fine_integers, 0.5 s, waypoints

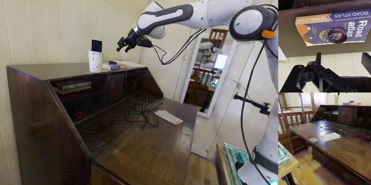R 826 -241 377, 63 -17 -76, 25 97 -1, 76. Camera 366 587 421, 31 -90 -32, -91 -38 17
82609,-24076,37684,3005,24183,-1205,7569

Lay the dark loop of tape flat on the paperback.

done
